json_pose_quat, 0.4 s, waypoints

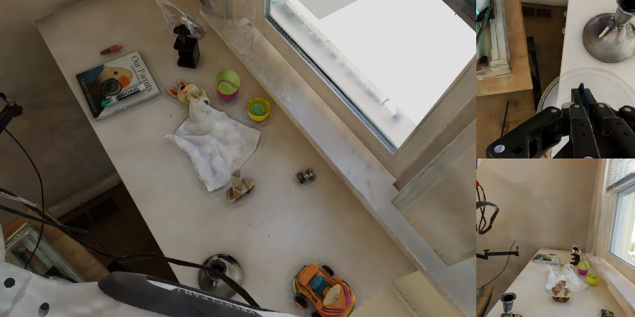R 209 -383 93, 7 54 -84, 99 -16 -2, 7. Camera 234 -392 812, 33 30 -90, 65 -76 -1
{"arm": {"position": [0.209, -0.383, 0.093], "rotation": [0.189, -0.733, -0.619, -0.211], "gripper": 0.007}}

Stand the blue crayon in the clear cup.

{"arm": {"position": [0.212, -0.385, 0.093], "rotation": [0.180, -0.733, -0.621, -0.212], "gripper": 0.022}}
